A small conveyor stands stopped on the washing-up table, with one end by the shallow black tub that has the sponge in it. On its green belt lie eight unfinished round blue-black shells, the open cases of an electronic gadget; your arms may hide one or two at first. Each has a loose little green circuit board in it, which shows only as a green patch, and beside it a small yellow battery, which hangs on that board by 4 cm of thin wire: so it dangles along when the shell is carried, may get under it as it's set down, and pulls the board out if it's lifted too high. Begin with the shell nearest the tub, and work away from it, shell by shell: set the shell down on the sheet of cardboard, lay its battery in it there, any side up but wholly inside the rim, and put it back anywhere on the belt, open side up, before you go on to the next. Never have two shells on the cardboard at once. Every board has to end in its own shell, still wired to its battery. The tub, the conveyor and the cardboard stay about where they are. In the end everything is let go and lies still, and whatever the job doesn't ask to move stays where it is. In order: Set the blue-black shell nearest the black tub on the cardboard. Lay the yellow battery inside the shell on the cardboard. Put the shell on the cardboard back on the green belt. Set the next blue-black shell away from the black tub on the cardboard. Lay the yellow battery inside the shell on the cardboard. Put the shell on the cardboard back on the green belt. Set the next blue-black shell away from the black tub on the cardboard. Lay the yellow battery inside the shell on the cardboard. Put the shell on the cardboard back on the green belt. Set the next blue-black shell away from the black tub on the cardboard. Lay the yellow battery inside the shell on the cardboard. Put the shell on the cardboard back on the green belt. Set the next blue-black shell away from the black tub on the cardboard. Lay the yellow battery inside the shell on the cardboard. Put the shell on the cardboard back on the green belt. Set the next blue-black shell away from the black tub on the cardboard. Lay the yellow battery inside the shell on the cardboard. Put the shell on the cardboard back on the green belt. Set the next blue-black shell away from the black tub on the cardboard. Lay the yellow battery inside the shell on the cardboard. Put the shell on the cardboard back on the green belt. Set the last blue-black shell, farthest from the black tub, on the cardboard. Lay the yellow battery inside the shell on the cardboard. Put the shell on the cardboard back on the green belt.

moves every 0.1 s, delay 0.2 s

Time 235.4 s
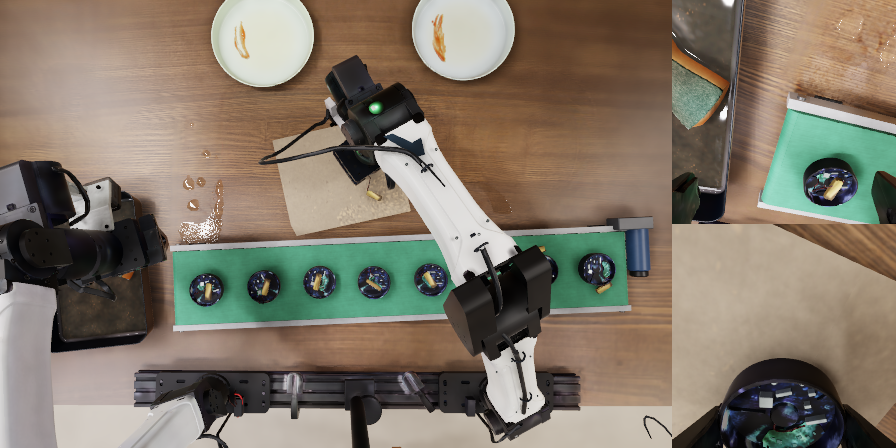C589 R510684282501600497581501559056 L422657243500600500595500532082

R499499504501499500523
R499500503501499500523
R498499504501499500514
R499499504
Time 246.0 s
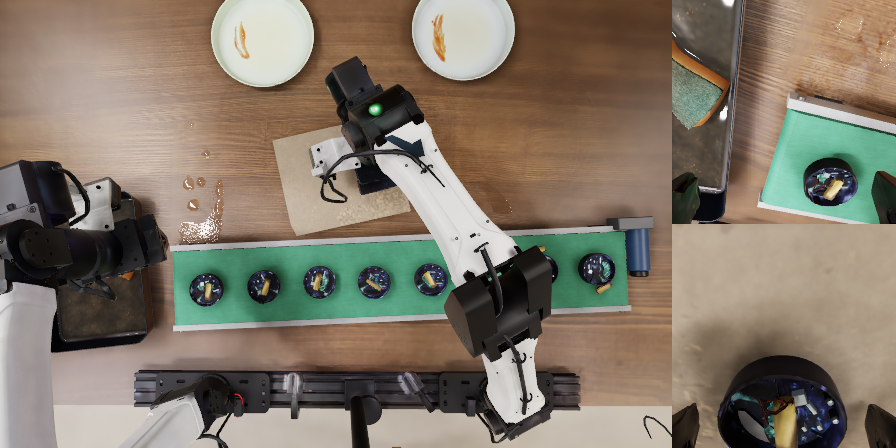C589 R510685282502600499471501596082 L422657243500600500595500532082

hold
R499499500500500500465
R499499500500500500465
R499499500500500500483
R500499500500500500492
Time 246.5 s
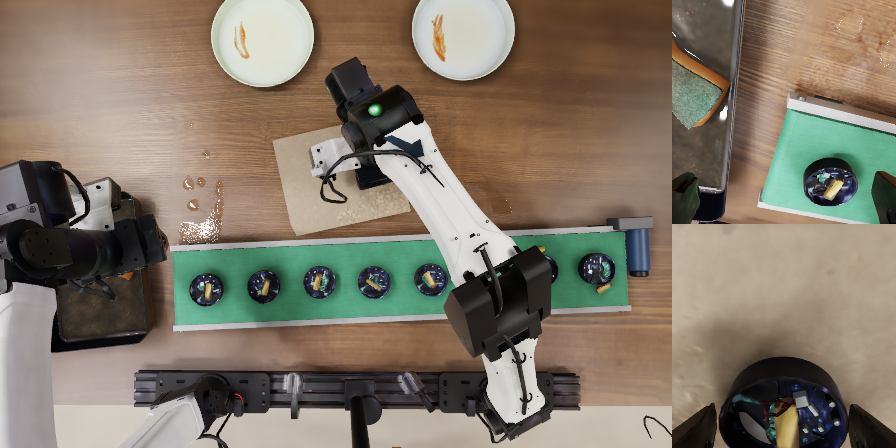C589 R510685282502600499471501596061 L422657243500600500595500532082

R500499500500501500492
R500499500500501500492
R505481500502501501490
R509462499503502502490
R519450494504512502490
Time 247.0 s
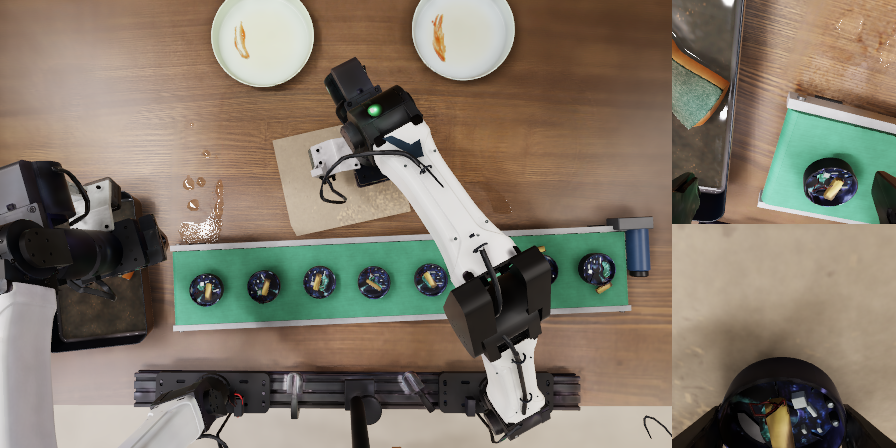C589 R509685282502600499471501596056 L422657243500600500595500532082

R527440490505522503490
R535449483505533503490
R541464479504541503490
R550483466502546503490
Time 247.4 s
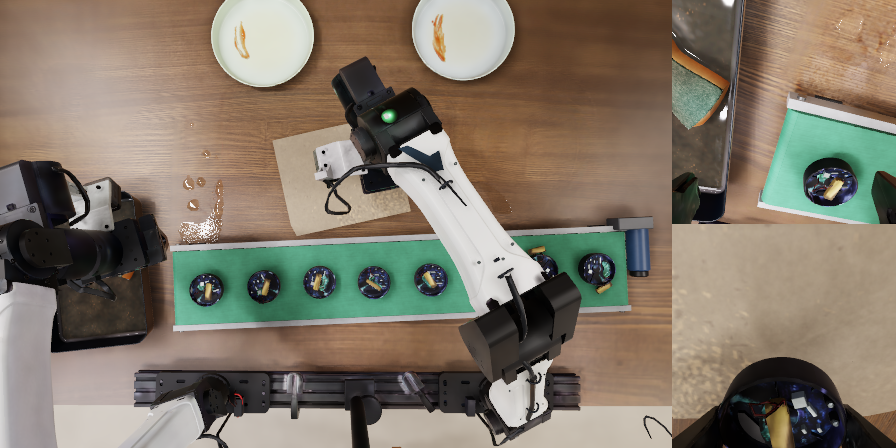C589 R515671277501600501485500599056 L422657243500600500595500532082

R556493457501548502490
R564496447500550502490
R566496445501550502490
R567497444501550502490
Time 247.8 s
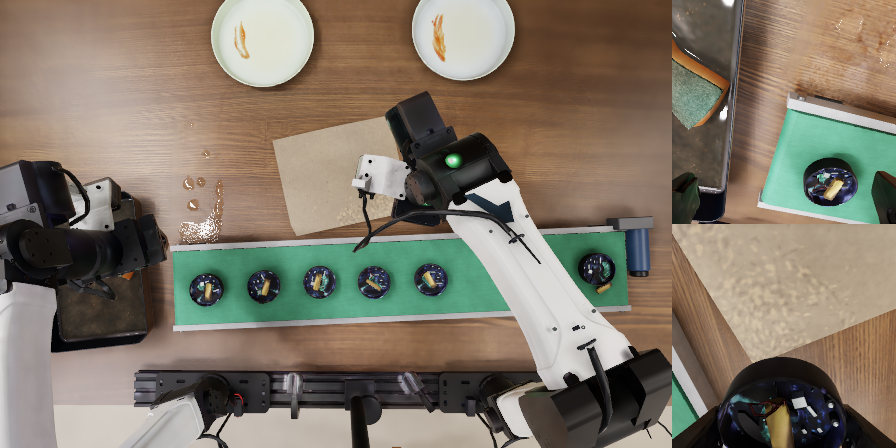C589 R530669264501600500523499597056 L422657243500600500595500532082

R565499444501550501490
R555503452501545501490
R546506460502539501490
R531517475501527501490
